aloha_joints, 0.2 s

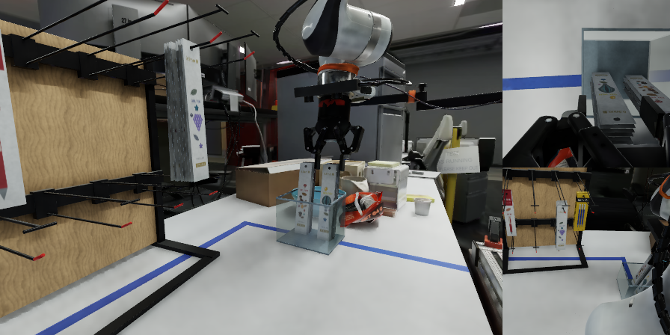R joints -16 -6 -18 -146 10 133 52, 364 -210 183, 1 20 -98, 100 -7 -1, 53. Camera 191 398 267, 54 -83 -13, -84 -54 -2
[-0.286, -0.113, -0.314, -2.541, 0.183, 2.322, 0.905, 0.61]

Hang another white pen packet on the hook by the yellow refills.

[-0.285, -0.102, -0.316, -2.526, 0.185, 2.316, 0.900, 0.62]
